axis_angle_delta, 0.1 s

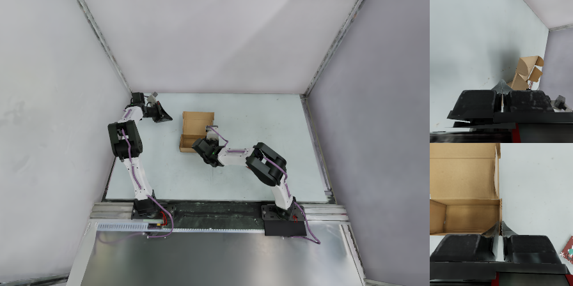R 346 31 57, 86 -4 -51, -4 -100 1, 8. L 503 277 89, 50 -62 -61, -2 -71 70, 0. Camera -179 2 985, 50 2 -87, 1 -100 -1

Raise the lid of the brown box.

right position: 0.0 0.0 0.0; gripper: 0.0
left position: 0.4 -1.7 -2.6; rotation: -0.95 0.16 -0.26 20.3
